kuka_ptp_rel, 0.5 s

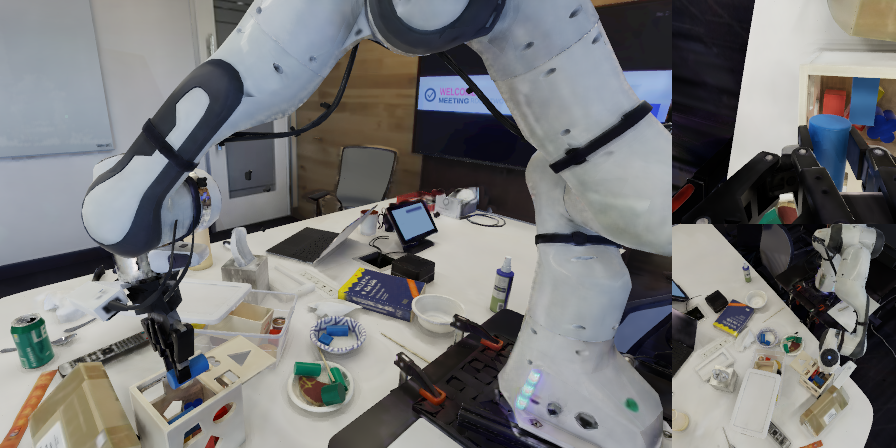R joints 50 38 -9 -104 18 127 112, 420 414 206, -26 -3 -97, 96 12 -26, 29. Camera -97 557 635, 69 -65 -33, -68 -74 3

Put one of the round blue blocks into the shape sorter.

PTP_REL {A1 -0.59, A2 0.01, A3 0.67, A4 0.03, A5 -0.58, A6 0.11, A7 0.36}
GRIP(0.2)
